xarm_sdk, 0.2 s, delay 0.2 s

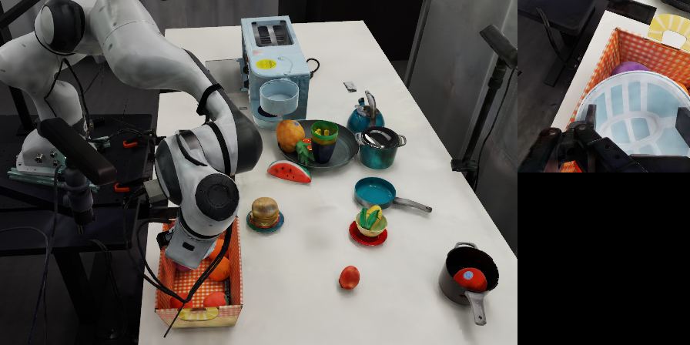R 361 -461 168, -22 53 -82, 93 37 -1, 77. Camera 458 -1207 962, 5 77 -64, 100 -7 0
arm.set_servo_cartesian([360.6, -461.4, 168.2, -179.6, -35.1, 111.8])
arm.set_gripper_position(743)

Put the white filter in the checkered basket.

arm.set_servo_cartesian([363.2, -460.7, 169.6, -179.6, -35.1, 111.8])
arm.set_gripper_position(850)
